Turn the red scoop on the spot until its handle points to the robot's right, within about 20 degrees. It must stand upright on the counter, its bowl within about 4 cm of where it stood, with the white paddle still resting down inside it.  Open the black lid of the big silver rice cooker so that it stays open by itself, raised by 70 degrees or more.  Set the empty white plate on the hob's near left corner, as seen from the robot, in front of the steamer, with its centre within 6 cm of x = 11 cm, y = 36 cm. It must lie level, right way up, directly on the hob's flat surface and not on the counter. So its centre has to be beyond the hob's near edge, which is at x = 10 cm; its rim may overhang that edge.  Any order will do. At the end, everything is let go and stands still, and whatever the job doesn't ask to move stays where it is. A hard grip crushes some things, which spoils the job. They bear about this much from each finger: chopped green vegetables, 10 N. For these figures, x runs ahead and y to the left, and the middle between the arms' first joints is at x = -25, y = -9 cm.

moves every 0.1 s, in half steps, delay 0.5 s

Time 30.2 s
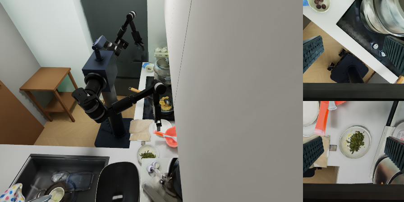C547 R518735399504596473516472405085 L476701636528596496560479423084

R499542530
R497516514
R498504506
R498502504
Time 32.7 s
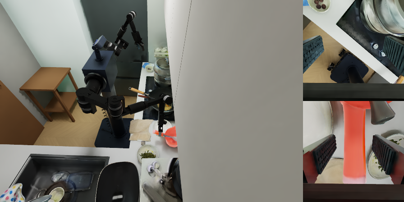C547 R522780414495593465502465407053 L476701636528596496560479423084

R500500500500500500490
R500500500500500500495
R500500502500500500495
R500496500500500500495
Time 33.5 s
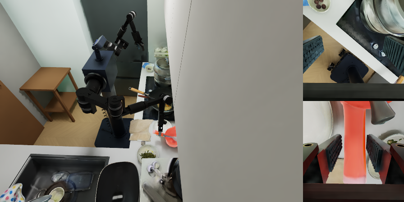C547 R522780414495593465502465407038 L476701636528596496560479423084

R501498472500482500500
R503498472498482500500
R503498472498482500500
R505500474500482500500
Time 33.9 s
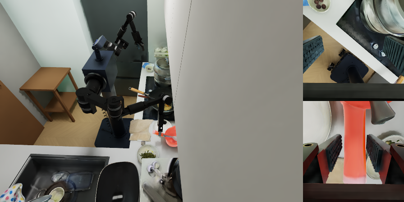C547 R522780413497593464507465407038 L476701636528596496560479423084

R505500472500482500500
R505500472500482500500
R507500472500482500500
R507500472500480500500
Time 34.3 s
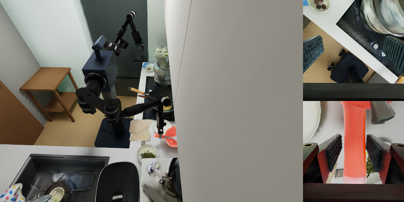C547 R523779407502593464521464409038 L476701636528596496560479423084

R507500474500480500500
R507500474500480498500
R509500474500478498500
R511500474500480500500
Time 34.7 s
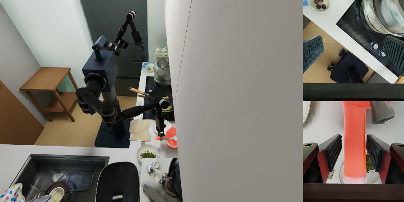C547 R524779401507593465535464413038 L476701636528596496560479423084

R511500476500480500500
R513500477500478500500
R513500475500480500500
R513498477500480500500
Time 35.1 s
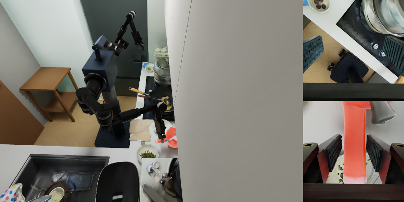C547 R525779396513593466547464419038 L476701636528596496560479423084

R515500477500480500500
R515500477502480500500
R517500479502480500500
R519500479500480500500
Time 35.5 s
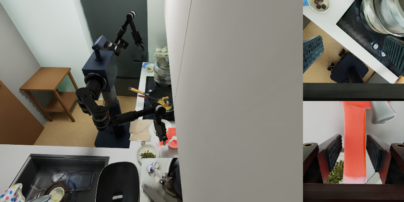C547 R529779390519593469562464430038 L476701636528596496560479423084

R517500481500480500500
R517500481500480500500
R519500483500480500500
R521500483500480500500
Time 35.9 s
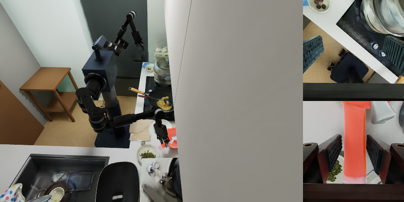C547 R532779386524593473573464442038 L476701636528596496560479423084

R521500485500480500500
R522500487502480500500
R524500487502480500500
R524500487500480498500
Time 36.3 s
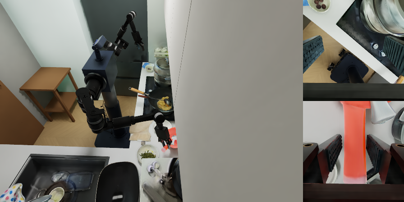C547 R536778382528593477582464455038 L476701636528596496560479423084

R524500489500480500500
R524500489500480500500
R524502491500480500500
R526504493500480500500
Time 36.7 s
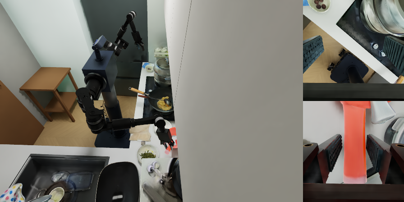C547 R541778379531593482588465469038 L476701636528596496560479423084

R526504495502480500500
R524502495502480500500
R526502497500480500500
R526504497500480500500
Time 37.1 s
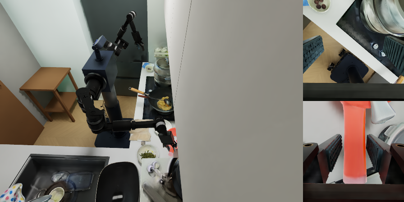C547 R546779376534593487592464485038 L476701636528596496560479423084

R514504501502490500500
R504506502
R500504500500500500514
R500502502500500500514
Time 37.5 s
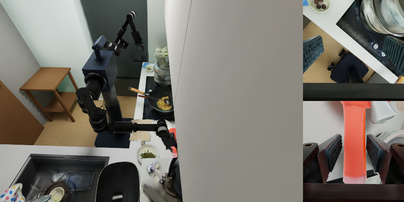C547 R552779374535593493593464500038 L476701636528596496560479423084

R500500500500500500511
hold
hold
hold
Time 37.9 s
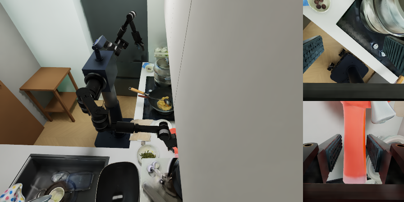C547 R554780374536593496593465507039 L476701636528596496560479423084

hold
R486464503
R472426503
R456422500500512500495
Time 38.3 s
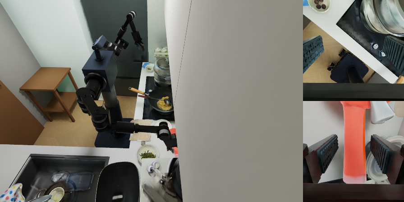C547 R554780374536593496593464507050 L476701636528596496560479423084

R442430498500524500495
R438434498498526498495
R436436498498528498490
R462464497500514500495
R494490496500502500490
R500500500500500500492
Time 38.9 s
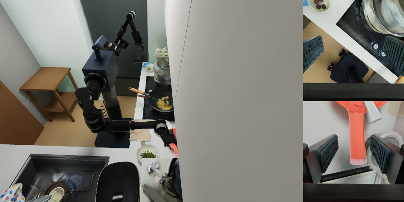C547 R549769376535593496593465502049 L476701636528596496560479423084

R500500500500500500495
hold
hold
hold
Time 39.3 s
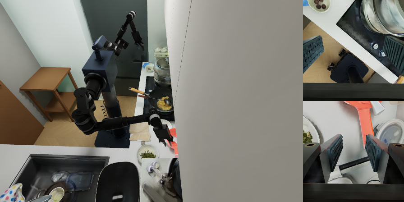C547 R537757376534593489592464486035 L476701636528596496560479423084

hold
R498504506502502500500
R493520522512508500500
R486538541522516501500
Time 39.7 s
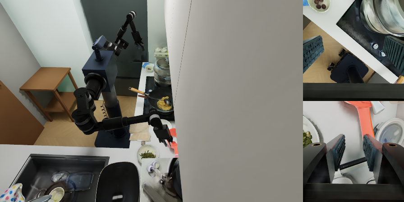C547 R537757376534593489592464486028 L476701636528596496560479423084

R476552559532524503500
R469562573540532504500
R461564584546540508500
R457562590552548512500
R457554590557556516500
R457546584557562520500
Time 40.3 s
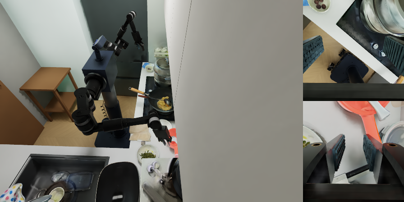C547 R535763382534594497590467473028 L476701636528596496560479423084

R461538576557566524500
R466532563557568526500
R472524547553568528500
R477520531549568532500
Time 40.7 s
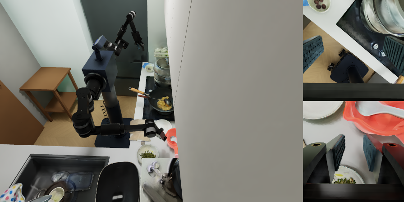C547 R527776401531593522576490435028 L476701636528596496560479423084

R481518517545566532500
R486518507539562529500
R490518496533554527500
R492514492527542523500
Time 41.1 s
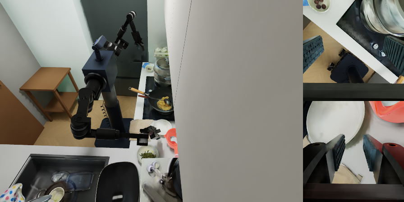C547 R520783416532583545531536412028 L476701636528596496560479423084

R494510490519530515500
R496508492510518508500
R498504496502506504500
hold
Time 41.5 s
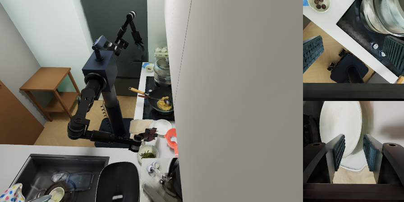C547 R516787420539575554478565427028 L476701636528596496560479423084

hold
hold
hold
R502508510500500500496
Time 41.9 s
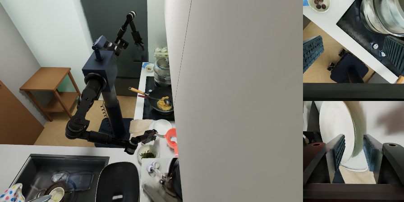C547 R515788418542572555458569441028 L476701636528596496560479423084

R507514518
R509516522
R509516522
R507516522502502500500
R505514518
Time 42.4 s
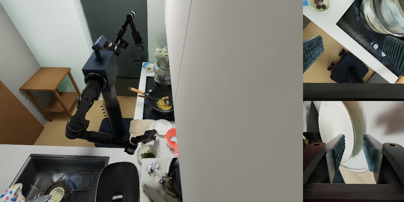C547 R515789419542572555458569441028 L476701636528596496560479423084

R507516516
R511518516
R508514512
R508514512
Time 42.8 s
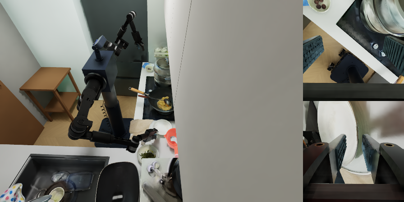C547 R517792423542572555458569442024 L476701636528596496560479423084

R511518514
R508512512
R502504506500500500494
R500500500500500500494
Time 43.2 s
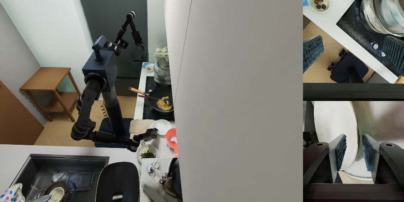C547 R519795427543572555458570442024 L476701636528596496560479423084

R500500500500500500488
R500500500500500500490
R500500500500500500491
R500500500500500500495
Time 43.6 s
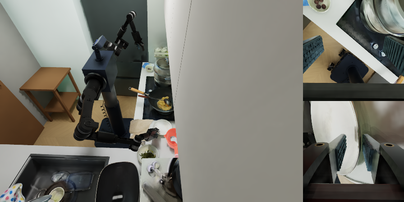C547 R520798429543571555458570442024 L476701636528596496560479423084

R500500500500500500495
R500500500500500500495
R500500500500500500495
R490488498500500500504
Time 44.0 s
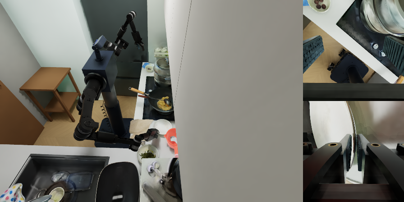C547 R520798429543572555458570442007 L476701636528596496560479423084

R478474499
R468454497504500498500
R460438496506500494500
R456424490
R454414488
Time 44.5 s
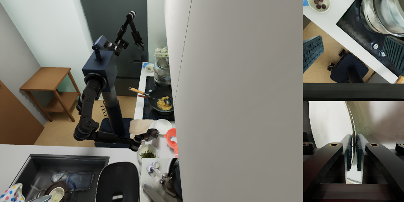C547 R520798429543572555457569442006 L476701636528596496560479423084

R463408479500498500500
R471406475500496500500
R483404473498496498500
R487402472498496498500
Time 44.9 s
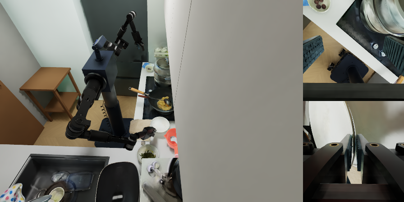C547 R513789428544570557459572444006 L476701636528596496560479423084

R488400496500494498500
R489402520
R487404533500496498500
R487406538498494498500
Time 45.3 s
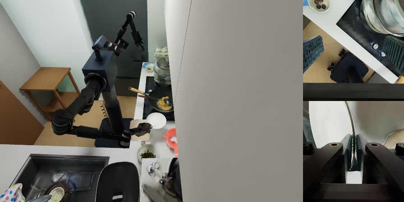C547 R504768424542570558460572443006 L476701636528596496560479423084

R495446524
R500484504
hold
hold
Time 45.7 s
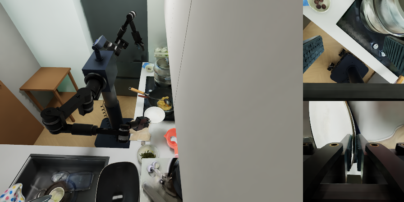C547 R501747426541570559461572442006 L476701636528596496560479423084

hold
R500498508
R503494528502494500500
R504490556502484500500
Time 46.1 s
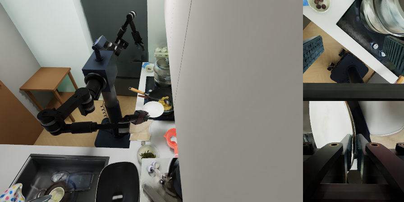C547 R499738430539570560463572441006 L476701636528596496560479423084

R501486582502478500500
R496480602502472498500
R488478617502468498500
R479476629502466500500
R469476633502464500500
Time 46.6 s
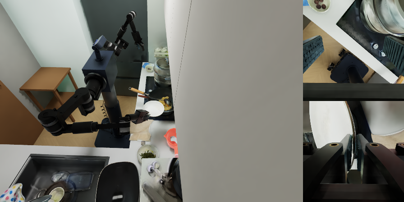C547 R500737434538569561465572440006 L476701636528596496560479423084

R461478632500462500500
R451480628498464500500
R446482616498468498500
R448486600498470498500
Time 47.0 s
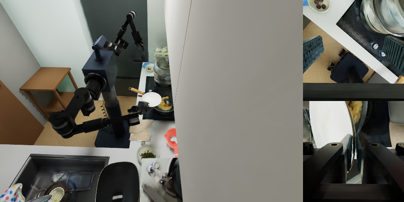C547 R498733456524568569479573435006 L476701636528596496560479423084

R451490582498474500500
R462494559498482500500
R477496533498490500500
R490498512
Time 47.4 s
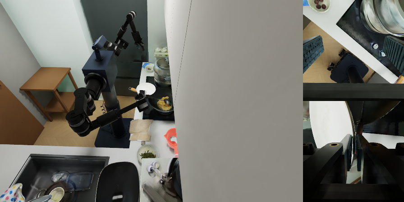C547 R489728484505568573497573432006 L476701636528596496560479423084

hold
hold
hold
hold
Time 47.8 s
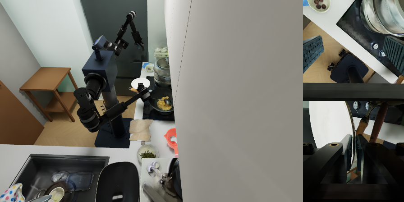C547 R481726499494570572509572431006 L476701636528596496560479423084

L500500500486454503460
L500500500472408505460
L500500500470404503461
L500500500470402503481
L500500500470402505500
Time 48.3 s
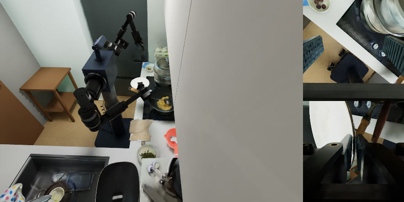C547 R480726500493570571509572431006 L476701636528596496560479423084

L500500500470402505500
L500500500470402503500
L500500500470402503500
L500500500484448503500
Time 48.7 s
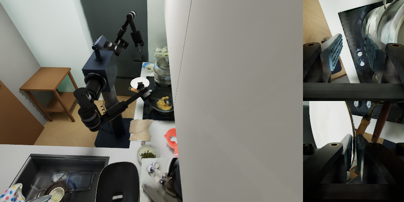C547 R480726500493570571509572431006 L477701635529596495594471482032

L500500500498494500500
hold
hold
L506504490496500502500
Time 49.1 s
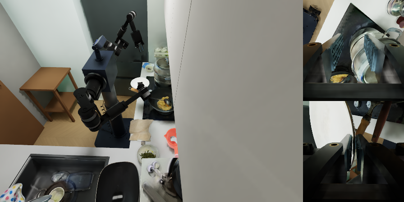C547 R480726500493570571509572431006 L477701635530595495577479561033

L518512459490500504500
L533524419482498507500
L539536378472494511500
L534546343463492519500
L523552319457488530500
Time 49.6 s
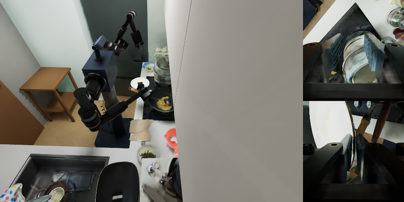C547 R480726500493570571509572431006 L478701635530595495568482571033

L509554302451482538500
L494548298450478544500
L483536311454474550500
L480526331460474552500
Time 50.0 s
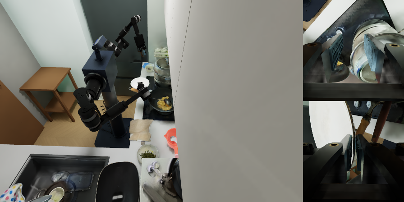C547 R480726500493570571509572431006 L485707613524595479566500575033

L481516361466476547500
L486510398475480537500
L492504442485490523500
L495502478494496508500
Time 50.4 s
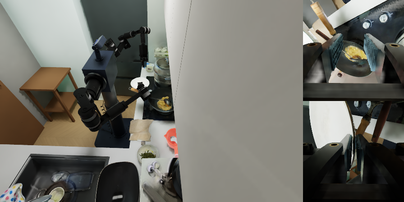C547 R480726500493570571509572431006 L487716576507587451550540577033

hold
hold
hold
hold
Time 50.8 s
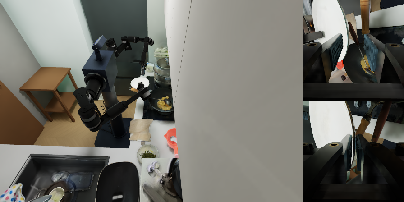C547 R480726500493570571509572431006 L484719546491571430516571569033

L499512486
L494536458502500498500
L488540452
L491518476
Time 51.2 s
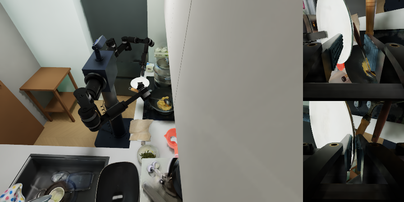C547 R480726500493570571509572431006 L483720543489568428512573567033

L498504496
hold
hold
hold
L500500500500500500494
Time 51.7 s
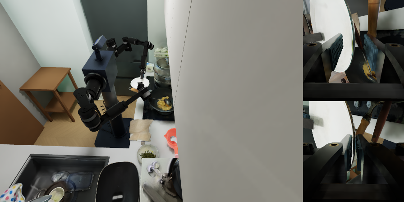C547 R480726500493570571509572431006 L482725536490569428513572568033

L500500500500500500494
L500500500500500500488
L500500500500500500488
L500500500500500500488
L500500500500500500491
L500500500500500500493
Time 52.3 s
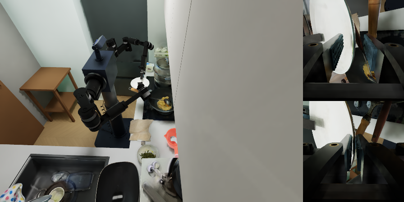C547 R480726500493570571509572431006 L482725536489569428513572568029

L500500500500500500495
hold
hold
hold
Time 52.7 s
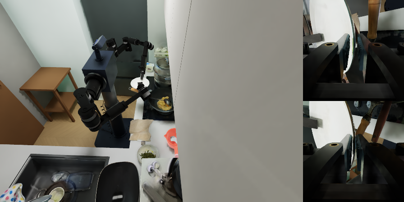C547 R480726500493570571509572431006 L482725536489569428513572568009

L500500500500502498504
hold
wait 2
R500500500500500500522
R500500500500500500522
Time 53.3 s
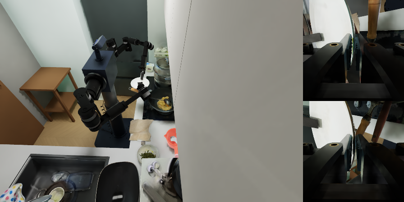C547 R480726500493570571509572431006 L482725536490569428512572568005

R500500500500500500517
hold
hold
hold
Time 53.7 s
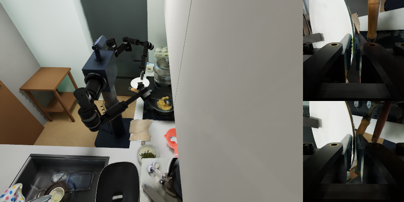C547 R480726500493570571509572431008 L482726536490569429514572568005

hold
R503470466498500500528
R505440432494502500528
R503430422482504501530
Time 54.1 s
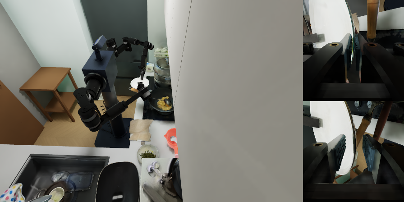C547 R480726500493569572509572431026 L482726536490569429514572568005

R497432420470504501515
R495432420468502499518
R493432420466502499512
R493432420464502499518
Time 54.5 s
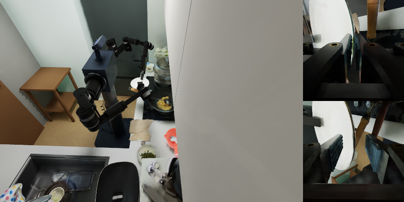C547 R480722495493571570509571430043 L482726536490569429514572568005

R491432420466502499512
R494462456482502501509
R500490494
hold
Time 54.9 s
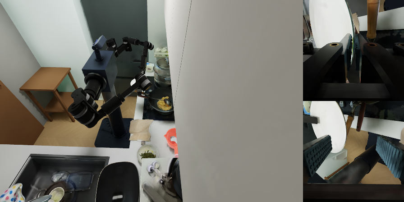C547 R479707477493584554505555417069 L482726536490569429514572568005

hold
hold
hold
L502504506498498502500
